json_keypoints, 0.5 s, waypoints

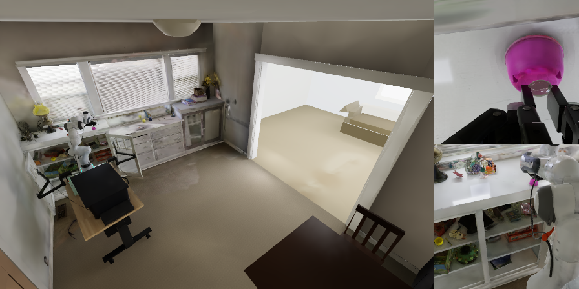R 621 -349 449, 47 -17 -86, 33 95 -1, 18. Camera -2837 270 1842, 61 -60 -51, -70 -71 0
{"arm": {"points": [564.5, -327.8, 552.4, 615.2, -366.7, 449.1, 627.6, -330.6, 448.6]}}

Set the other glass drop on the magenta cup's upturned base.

{"arm": {"points": [572.0, -331.2, 563.4, 630.9, -360.8, 462.7, 637.0, -341.8, 462.6]}}
